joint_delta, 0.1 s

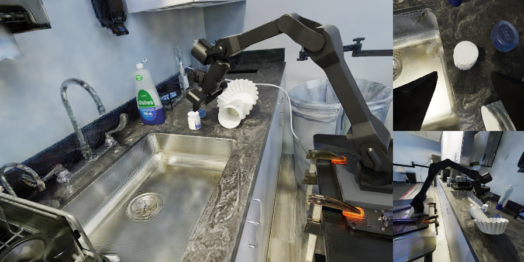R joints -21 120 104 -41 -3 -4, 504 -179 104, 53 -14 -84, -27 -96 -1, 69. Camera 206 542 401, 37 -81 -45, -93 -35 -13

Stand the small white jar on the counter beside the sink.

R495534525506498498501
